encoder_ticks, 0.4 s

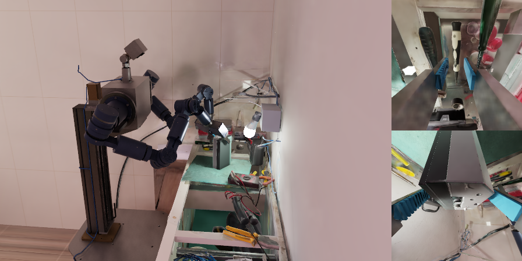R joints 152 -111 41 79 31 -88 16, 481 27 162, 41 53 -74, -79 61 0, 91. L joints 38 112 68 90 40 -126 25, 414 289 47, 8 0 -100, -1 100 0, 26. Camera 526 -1714 845, -10 93 -34, 99 10 0
3782,785,2519,2948,2402,1049,2233,91,2477,3328,2818,3068,2502,615,2332,26

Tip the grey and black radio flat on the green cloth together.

3778,785,2516,2942,2401,1057,2229,92,2477,3328,2818,3068,2502,615,2332,25
